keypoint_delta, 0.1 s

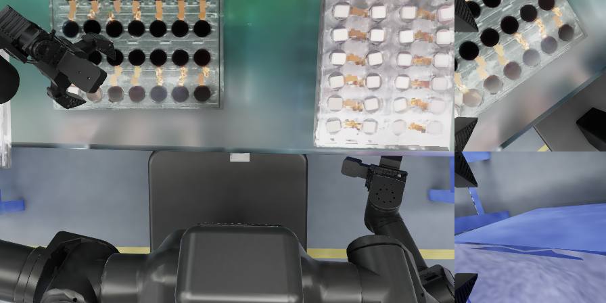R 530 1313 -117, 45 85 28, 5 -33 94, 108. L -283 942 68, 20 97 -15, -59 -1 -81, 108. Camera 1070, 0 100 -10, 100 0 0

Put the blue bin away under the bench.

R497484437497497498498507491 L500500500502500504497500497
